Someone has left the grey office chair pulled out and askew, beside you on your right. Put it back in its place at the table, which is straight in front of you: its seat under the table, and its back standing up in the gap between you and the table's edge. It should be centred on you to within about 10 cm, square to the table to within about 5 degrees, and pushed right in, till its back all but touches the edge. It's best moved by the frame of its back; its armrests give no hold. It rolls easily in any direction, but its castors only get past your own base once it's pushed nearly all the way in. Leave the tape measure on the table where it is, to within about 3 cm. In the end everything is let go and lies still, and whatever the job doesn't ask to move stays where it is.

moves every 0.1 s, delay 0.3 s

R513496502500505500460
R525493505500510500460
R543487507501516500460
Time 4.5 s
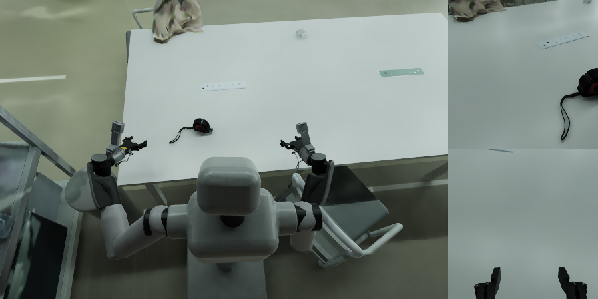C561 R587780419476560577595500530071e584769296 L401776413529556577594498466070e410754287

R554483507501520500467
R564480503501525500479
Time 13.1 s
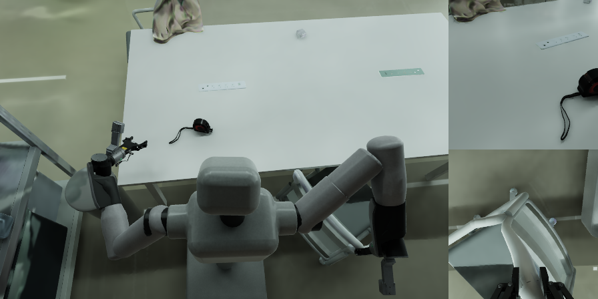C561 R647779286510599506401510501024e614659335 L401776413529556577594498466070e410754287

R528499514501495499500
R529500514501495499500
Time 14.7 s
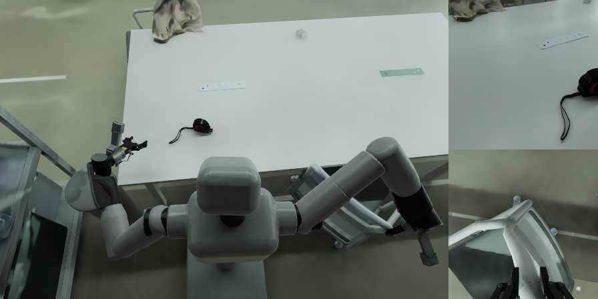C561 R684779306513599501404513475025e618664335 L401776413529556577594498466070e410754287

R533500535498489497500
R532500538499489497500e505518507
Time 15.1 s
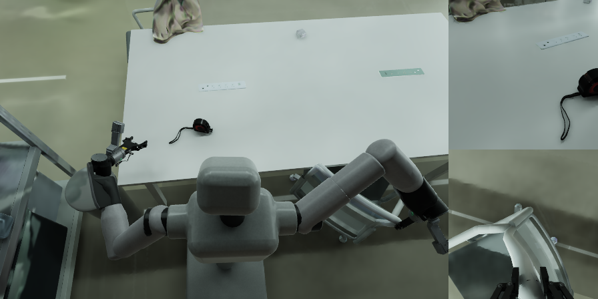C561 R696779313517599497408514463025e620669336 L401776413529556577594498466070e410754287

R527501540499488497500
R525501540499489497500
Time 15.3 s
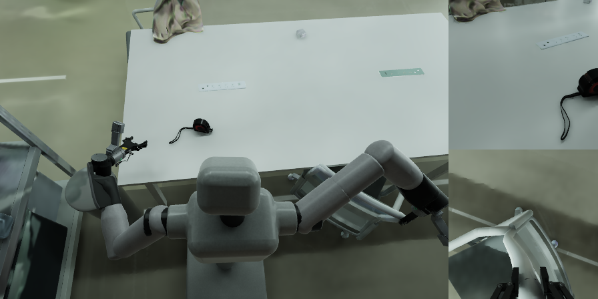C561 R702778319519598495411515457025e622672337 L401776413529556577594498466070e410754287

R524501540499489497500
R523501541500489497500
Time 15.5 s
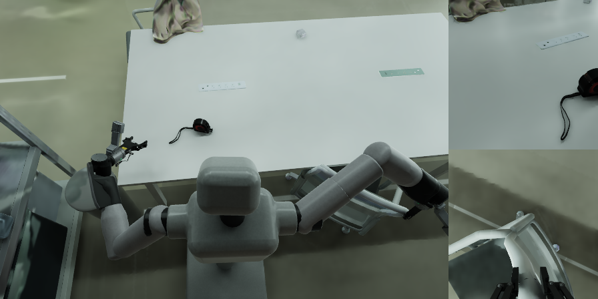C561 R707778325522598495415516450025e623675337 L401776413529556577594498466070e410754287

R522501542500489497500
R520501542499489496500
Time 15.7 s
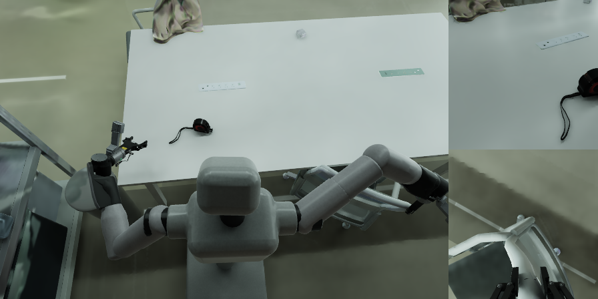C561 R712778331524597494419517444025e624679337 L401776413529556577594498466070e410754287

R519501542499488496500e503527504
R515501542499488496500
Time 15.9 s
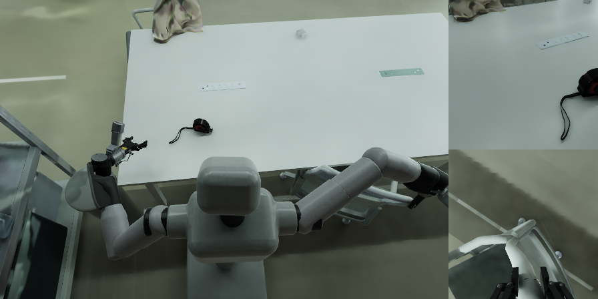C561 R716778338526596495424518438025e625682337 L401776413529556577594498466070e410754287

R513501542498488496500
R507501541499489497500
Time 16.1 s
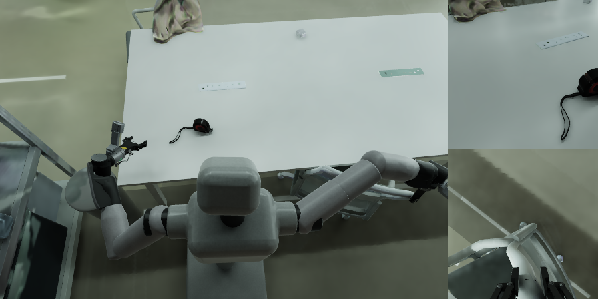C561 R720778345530595495429519433025e626687337 L401776413529556577594498466070e410754287

R504501540500489497500
R499501538500490497500
